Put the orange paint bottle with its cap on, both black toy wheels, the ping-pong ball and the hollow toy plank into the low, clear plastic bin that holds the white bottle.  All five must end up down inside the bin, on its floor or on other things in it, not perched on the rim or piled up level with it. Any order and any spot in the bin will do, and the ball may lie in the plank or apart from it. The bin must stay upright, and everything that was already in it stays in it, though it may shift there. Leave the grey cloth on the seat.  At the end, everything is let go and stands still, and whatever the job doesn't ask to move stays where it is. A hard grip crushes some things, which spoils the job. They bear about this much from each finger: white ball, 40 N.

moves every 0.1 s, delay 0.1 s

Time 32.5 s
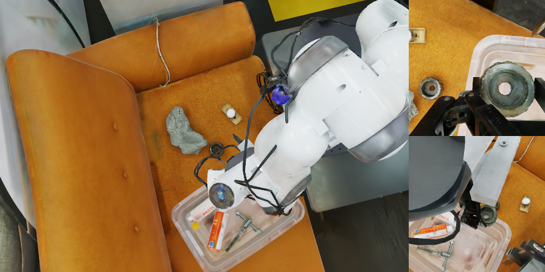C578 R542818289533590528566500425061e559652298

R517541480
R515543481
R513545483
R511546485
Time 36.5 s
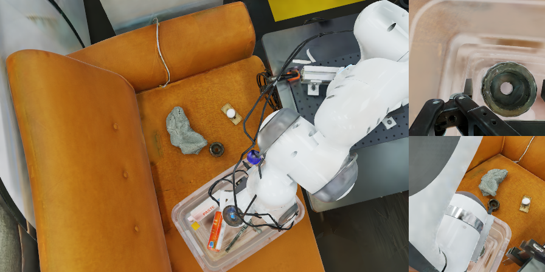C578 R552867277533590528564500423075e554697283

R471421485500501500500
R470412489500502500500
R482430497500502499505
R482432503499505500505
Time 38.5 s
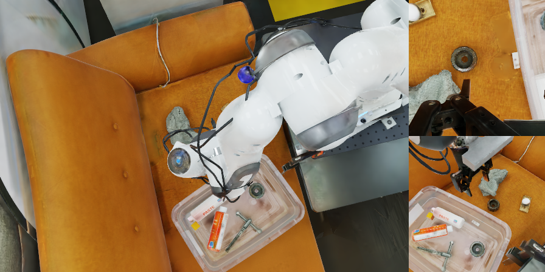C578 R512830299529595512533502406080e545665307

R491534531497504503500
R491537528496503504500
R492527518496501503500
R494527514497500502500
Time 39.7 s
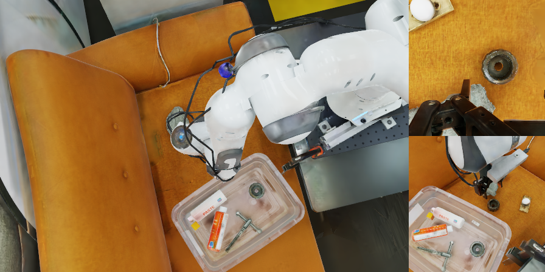C578 R510851315527596510526503403080e536682313

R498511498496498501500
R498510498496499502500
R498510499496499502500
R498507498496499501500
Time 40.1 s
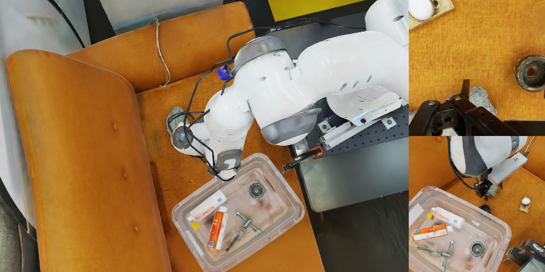C578 R511854316527596510526503403080e536685313

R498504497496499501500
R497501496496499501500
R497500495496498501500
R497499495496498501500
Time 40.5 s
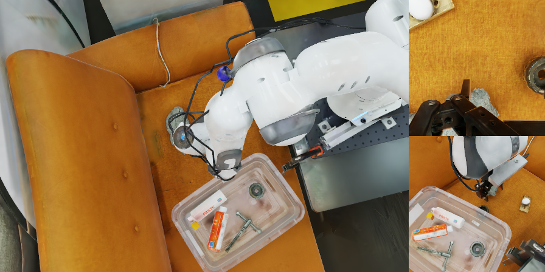C578 R511856316527596510526503403080e535687313

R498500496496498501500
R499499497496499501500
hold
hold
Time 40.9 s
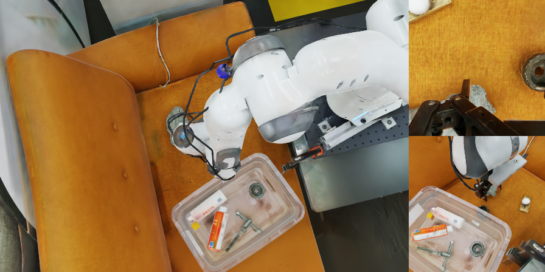C578 R510856315526596508527501404080e535687315

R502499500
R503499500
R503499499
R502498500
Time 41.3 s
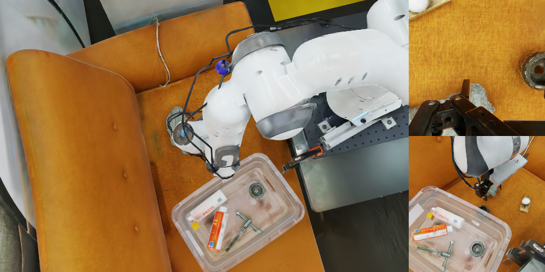C578 R510856315526596506527499404080e535687316

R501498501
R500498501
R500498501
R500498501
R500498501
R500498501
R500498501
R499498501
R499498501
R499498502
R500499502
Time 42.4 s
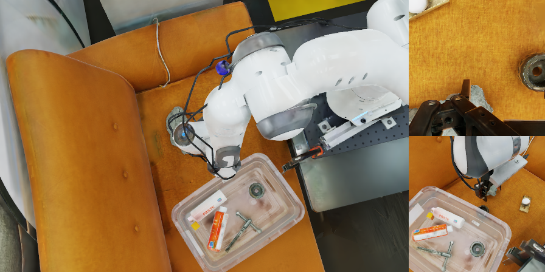C578 R510856315526596506527499404080e535686316

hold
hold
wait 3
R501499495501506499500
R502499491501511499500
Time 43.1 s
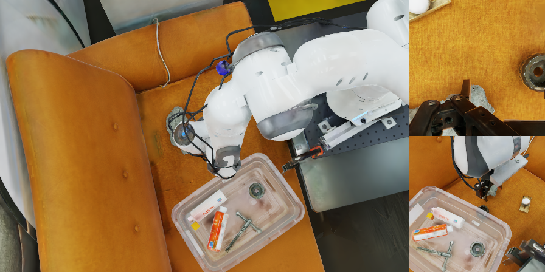C578 R510855315526596507527500404080e535686316

R503499486500518499500
R504499483500522499500
R505500481499525499500
R505501481499527499500
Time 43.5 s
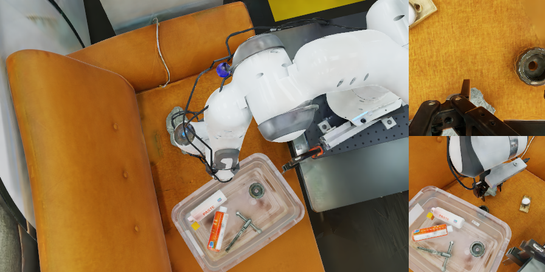C578 R511855313526597504511501401080e535686315

R505503482499528499500
R505504483498529499500
R504507484498529499500
R504509485498529500500
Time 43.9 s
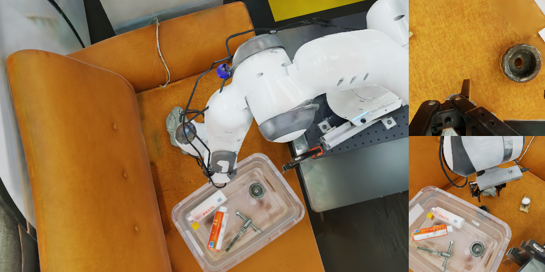C578 R513855308526596498484502401080e535686315

R503514486498529500500
R504518486498529501500
R506528485498523500500
R508537484498518500500
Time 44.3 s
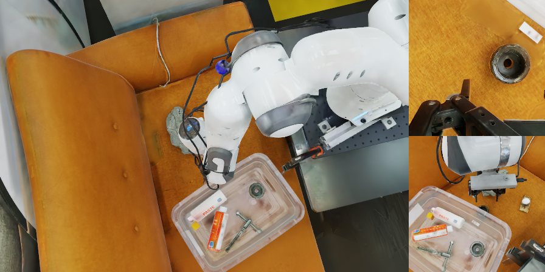C578 R514857305525596490458502409080e534688317

R507546484498512500500
R505553483498508501500
R501547486498505501500
R498539488498504502500
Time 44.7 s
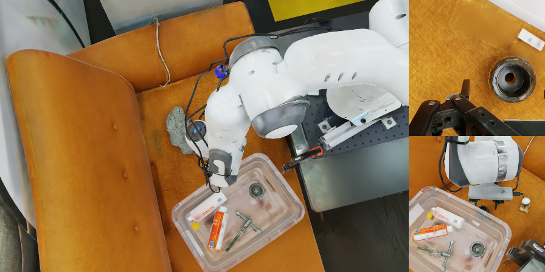C578 R518866303525596488449502414080e533695318

R495527491498504502500
R493518492498503501500
R495516494498503501500
R497516494498503501500
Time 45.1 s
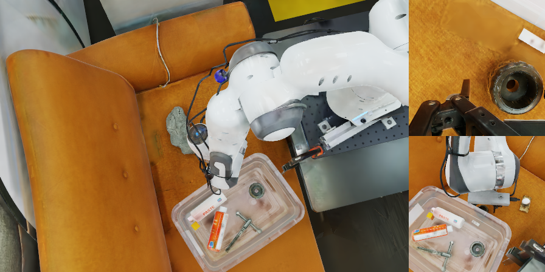C578 R518870301524596488449502414080e533700318

R498516495498503500500
R498515495498503500500
R499515496499503500460
R501514498499503500460
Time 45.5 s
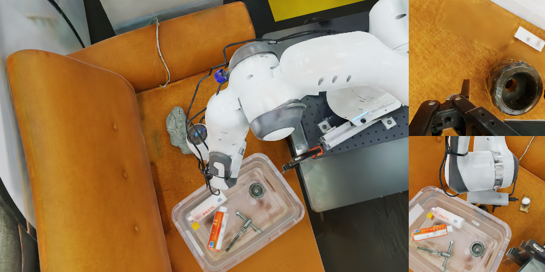C578 R517870301523596487448501414079e533700318

R502514499499502500460
R507516504500502499460
R510518506500502498460
R510519505500502498460
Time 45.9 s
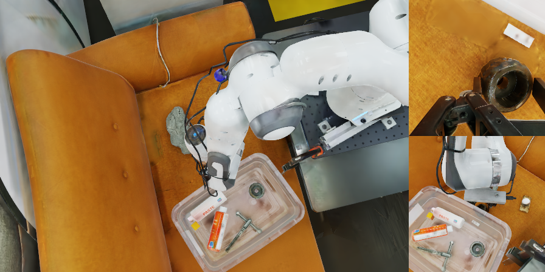C578 R515869299522597486448499415059e533700318

R510519505500501498460
R510519505500501498460
R510519505
R510519505
R510519505
R510519505
R508507506
R505496508
R501473510
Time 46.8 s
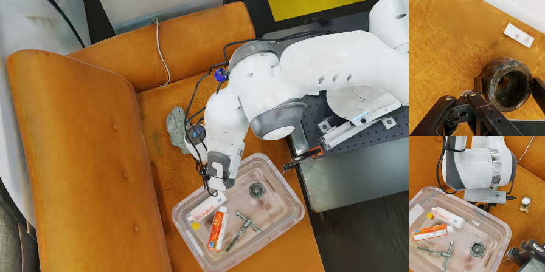C578 R515869299522597486447499415056e533699319

R497452511500501498460
R495432509500501498460
R494415507500501498464
R499429504500501497471
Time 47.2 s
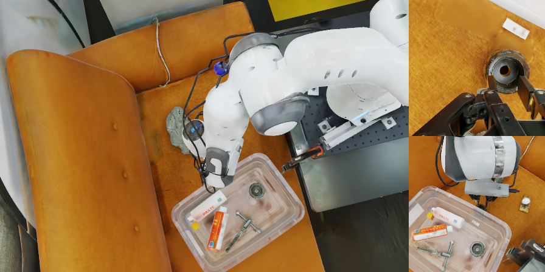C578 R513862301521597486447499415029e533693319

R504426502500500497480
R508424500500500497490
R511423497501492497500
R512422493502483497500
